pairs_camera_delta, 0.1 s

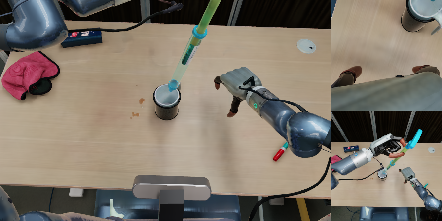R 177 -30 811, -31 52 80, -26 -85 45, 88, tips -7 77 136, -11 151 143, -20 84 86, -32 86 70, -46 89 58. L 108 -225 427, 85 32 -42, 49 -77 41, 16, tips -1 99 111, 16 113 136, 21 81 89, 33 83 69, 50 84 62. Camera 853, 0 -47 -88

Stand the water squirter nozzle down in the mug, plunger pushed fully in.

R: position x=+0 y=+0 z=+0 grip=+6 thumb thumb_x=+0 thumb_y=+1 thumb_z=+0 index index_x=+0 index_y=+0 index_z=+0 | L: position x=+1 y=-1 z=-3 rotation rx=-0.1 ry=+0.8 rz=-0.2 grip=-16 thumb thumb_x=+0 thumb_y=+0 thumb_z=+0 index index_x=+0 index_y=+0 index_z=+0
